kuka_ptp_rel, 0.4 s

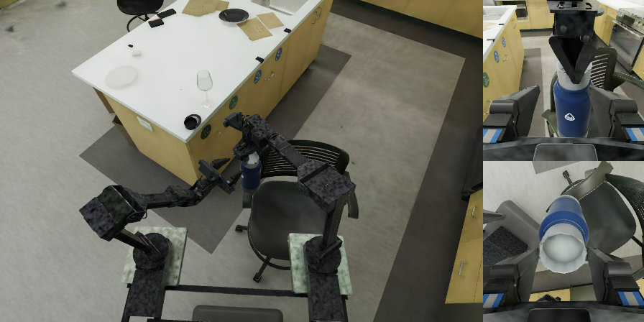R joints 35 15 -5 1 79 -10, 349 -49 247, -2 3 -100, 70 -72 -3, 65. L joints -41 -4 59 1 -47 1, 309 16 254, 73 -67 -17, -68 -74 0, 69. Camera -177 -20 1112, 51 1 -86, 2 -100 0

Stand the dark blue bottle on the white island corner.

R: PTP_REL {A1 1.26, A2 1.31, A3 -2.08, A4 0.01, A5 0.73, A6 -0.29}
R: GRIP(24.1)
L: PTP_REL {A1 -0.02, A2 0.04, A3 0.05, A4 0.00, A5 -0.01, A6 0.02}
